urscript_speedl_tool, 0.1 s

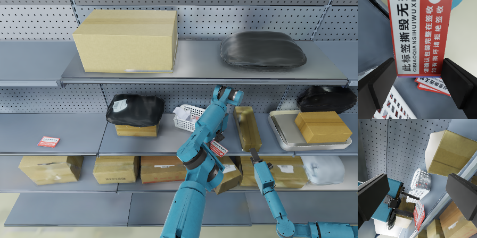R 328 789 537, -16 -5 99, 29 95 9, 72. L 161 817 627, 3 100 -8, -74 -3 -67, 53. Base. Camera 873, 0 72 69, 100 0 0

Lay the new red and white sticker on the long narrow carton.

speedl(in_tool([-0.082, -0.055, -0.004, 0.43, -0.77, -1.52]), a=5) # right
rq_move(0) # right
speedl(in_tool([0.000, 0.000, 0.000, 0.00, 0.00, 0.00]), a=5) # left
rq_move(105) # left
set_base([0.000, 0.000, 0.00])
